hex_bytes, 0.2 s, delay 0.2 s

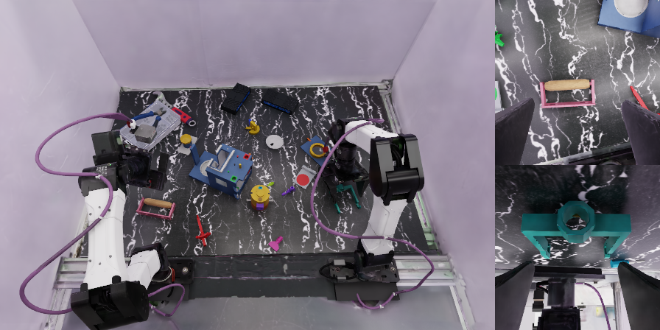R 315 921 412, 10 94 -34, 97 -2 24, 85. L -289 756 407, 16 77 62, 97 1 -25, 86. Camera 962, -1 87 50, 100 1 0

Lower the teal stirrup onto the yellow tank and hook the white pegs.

80B80183080080080001F800800800800800800005
